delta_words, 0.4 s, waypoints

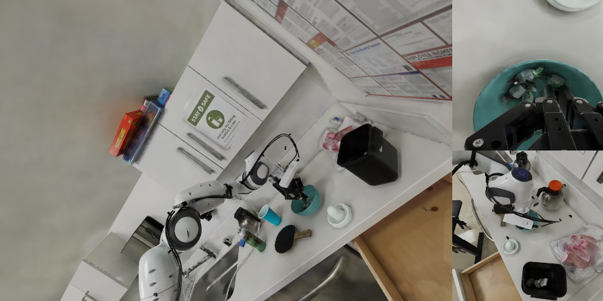R -41 505 858, -3 100 -3, -89 -4 -45, 11. Camera 597, -9 7 99, 59 81 0

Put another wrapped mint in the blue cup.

R left 97 up 66 away 86 tipaway 21 cw 13 tipright 5 close 11
